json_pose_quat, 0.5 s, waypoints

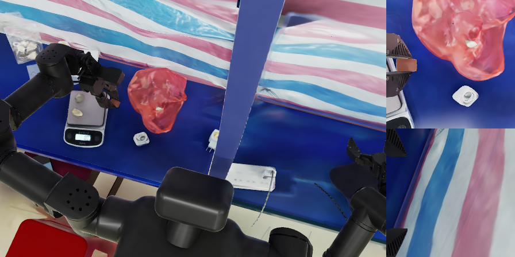R 483 -447 166, 75 29 -59, 38 -93 2, 108. L 412 371 74, -2 -26 -97, -99 11 -1, 21. Camera -104 -54 1572, 31 9 -95, 27 -96 0
{"right": {"position": [0.483, -0.447, 0.166], "rotation": [0.078, -0.873, -0.177, -0.448], "gripper": 0.108}, "left": {"position": [0.412, 0.371, 0.074], "rotation": [0.093, 0.661, -0.739, 0.090], "gripper": 0.021}}

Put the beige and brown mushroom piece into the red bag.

{"left": {"position": [0.473, 0.256, 0.059], "rotation": [0.087, 0.698, -0.705, 0.086], "gripper": 0.017}}
